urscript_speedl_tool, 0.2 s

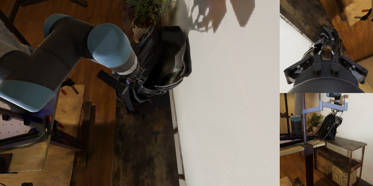R -21 482 324, 13 91 38, -81 -12 57, 34. Camera 903, 0 90 44, 100 0 0

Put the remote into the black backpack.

speedl(in_tool([-0.132, -0.213, -0.012, -0.12, -0.53, 0.08]), a=5)
rq_move(255)
